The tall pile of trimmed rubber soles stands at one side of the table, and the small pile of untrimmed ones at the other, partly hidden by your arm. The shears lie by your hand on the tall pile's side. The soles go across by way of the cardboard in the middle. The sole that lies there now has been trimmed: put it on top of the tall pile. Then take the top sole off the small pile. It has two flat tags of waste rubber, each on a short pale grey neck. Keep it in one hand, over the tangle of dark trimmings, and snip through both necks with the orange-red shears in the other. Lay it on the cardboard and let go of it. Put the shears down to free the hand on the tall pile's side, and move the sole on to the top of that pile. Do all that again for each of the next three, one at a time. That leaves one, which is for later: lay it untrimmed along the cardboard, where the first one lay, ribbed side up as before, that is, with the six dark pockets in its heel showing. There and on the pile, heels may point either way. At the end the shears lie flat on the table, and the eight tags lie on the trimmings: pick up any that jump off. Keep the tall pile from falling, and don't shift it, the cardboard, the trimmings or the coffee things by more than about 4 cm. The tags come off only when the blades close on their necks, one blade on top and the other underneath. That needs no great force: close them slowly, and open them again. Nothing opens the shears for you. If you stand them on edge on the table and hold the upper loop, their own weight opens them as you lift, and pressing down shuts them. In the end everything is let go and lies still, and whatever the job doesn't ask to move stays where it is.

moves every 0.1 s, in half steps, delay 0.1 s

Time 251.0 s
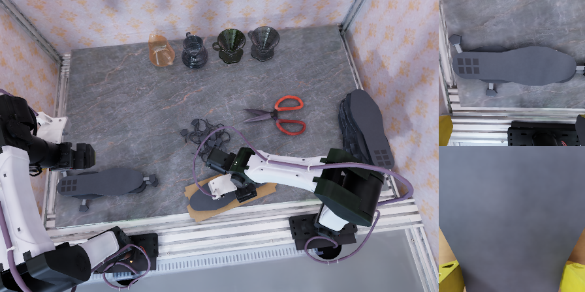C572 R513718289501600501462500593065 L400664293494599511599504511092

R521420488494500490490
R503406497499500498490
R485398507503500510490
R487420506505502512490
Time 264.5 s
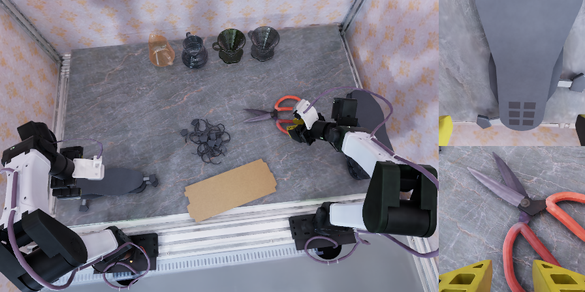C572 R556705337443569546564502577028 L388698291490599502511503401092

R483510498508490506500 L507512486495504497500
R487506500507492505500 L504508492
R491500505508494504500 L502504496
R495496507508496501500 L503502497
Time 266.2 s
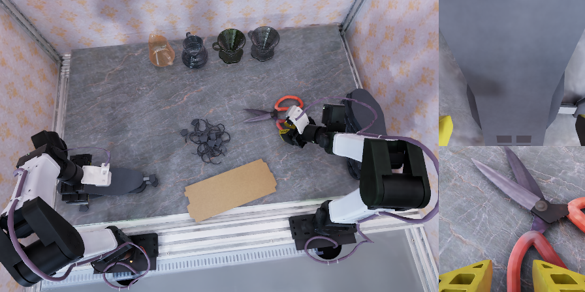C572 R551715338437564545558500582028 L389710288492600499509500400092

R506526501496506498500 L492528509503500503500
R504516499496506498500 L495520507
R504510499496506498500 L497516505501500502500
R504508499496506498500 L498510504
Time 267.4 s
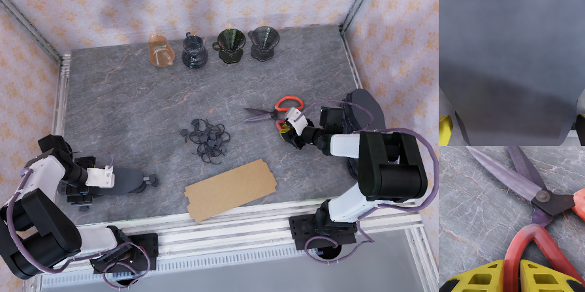C572 R551718338438564546559500581010 L389716289491600499509500400092

R503508495496502498490
R504510489492502499490 L500500500500500500460
R502514483489502499490 L500500500500500500460
R502510475483502498490 L503500495496500498460
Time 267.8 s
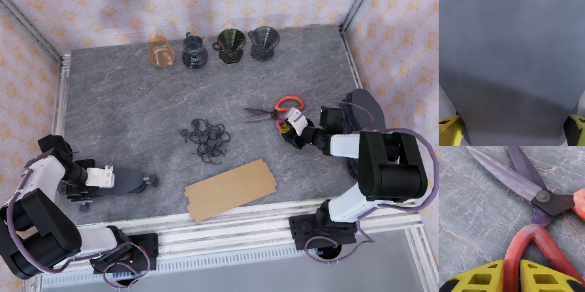C572 R551718338438564546559500581010 L389716289491600500509500400070

R502504467479502499490 L507500489495500497460
R503478472482502500490 L513490481492500494460
R502456477486502499490 L516480476488500492460
R500456484489500499490 L516480476488500492490
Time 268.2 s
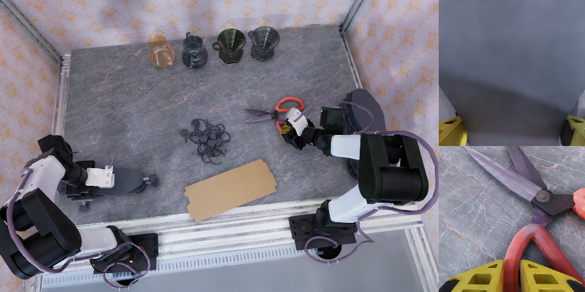C572 R551718337439566544560502580010 L389716289491600499509500400066

R498440504501500502490 L513458478491500495490
R496420527513498503490 L507436489
R496426529515496503490 L502432499500500500490
R494430534518496503490 L498436507
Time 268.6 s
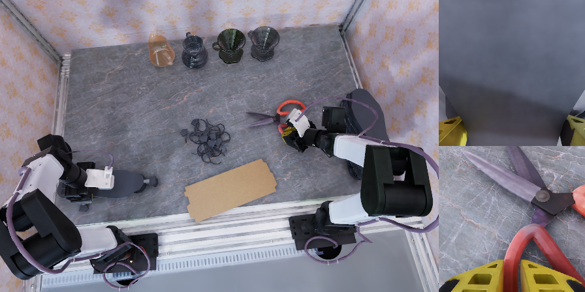C572 R552715333441570541562507578010 L390713287493600495509496401066

R493440532519494505490 L500450503504500502490
R493446529519494505490 L501458502
R494444531521494503490 L500458503504500502490
R493444532521494503490 L496454508505500503490
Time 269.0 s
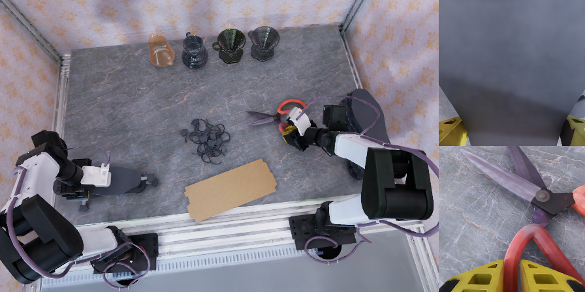C572 R552714334441570540562507578010 L389709288493600496509497400066

R493448529521494503490 L497458505505500503490
R492462522515494503490 L498462504505500503490
R494482508508494504490 L501466502
R494494502504496502490 L500468500
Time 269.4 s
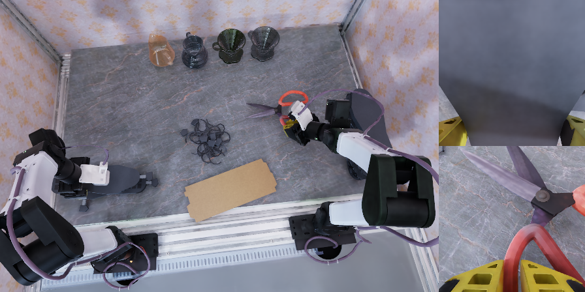C572 R552708338441567545562502579010 L389708289492600498509498400066

L500470500
L501470502
L501474502
L500484500
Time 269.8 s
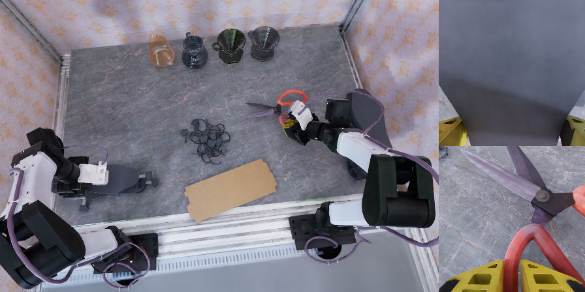C572 R551707338440566545561502579010 L389705289491600499509500400066

L502496499
hold
hold
hold
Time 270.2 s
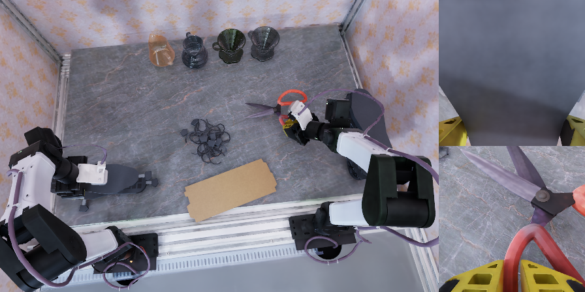C572 R551707338439566545561502580010 L389704288491600499509500400066

hold
R496496485486504499490 L514498498499504498490
R491492471470508499490 L532496494497508497490
R482472463457514499490 L553490495497512497490
R480460460448522500490 L568488498499516498490
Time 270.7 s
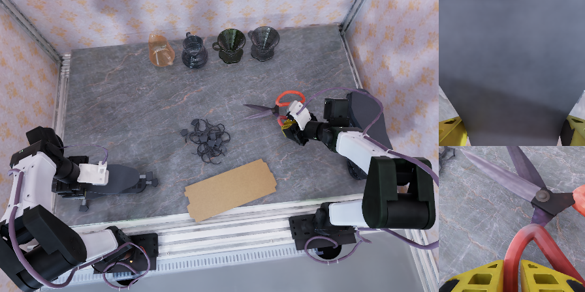C572 R549705336439567542559505580010 L391703289491600499507499400066

R480454454439528499490 L577490493496516498490
R482458447433530498490 L578496487495516497490
R484466443429532496490 L577500483492514496490
R485468445428534495490 L576500481493512498490
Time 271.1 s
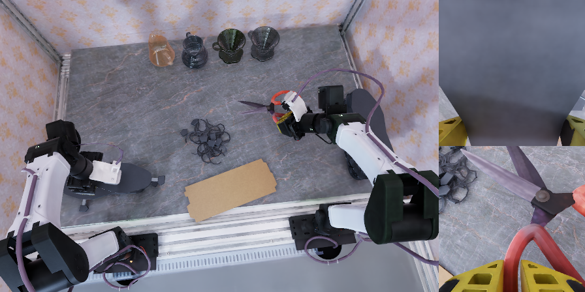C572 R543694334439573532564520575010 L402699292490600502493502400066

R486468446428534495490 L574500483493512498490
R487468451428534495490 L572500484494512499490
R489472452427534493490 L571500485494512499490
R489482449423532492490 L569500489497510500490
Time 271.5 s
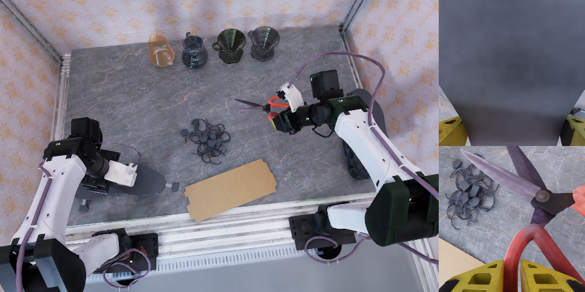C572 R537684331440577521569537562010 L414697292491600503481501402066

R489488446420532491490 L569502492497510500490
R489490444419532490490 L567502496497510500490
R489492446420532491490 L568502498500512500490
R486492446420530491490 L569502502500512500490
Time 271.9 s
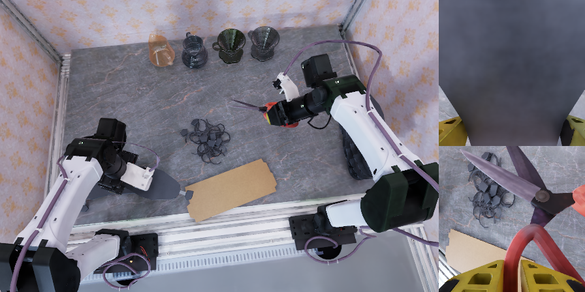C572 R532677329441580508575551543010 L426697292492600503470501404066

R485494448418528493490 L569502505500512500490
R484492446417528494490 L569504508498510501490
R484494446417528494490 L569508505496510501490
R484496446417528494490 L569508505496512501490
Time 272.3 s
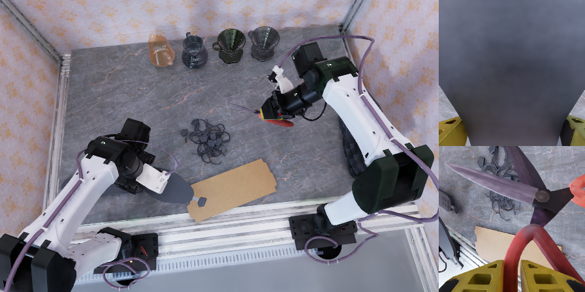C572 R527673328440580494577560521010 L438696292492600505460502408066

R484502443414528494490 L569508505498512501490
R482506444412528495490 L572508508500512500490
R482508444411528493490 L573510507500512500490
R481506446412526495490 L574514511500512500490
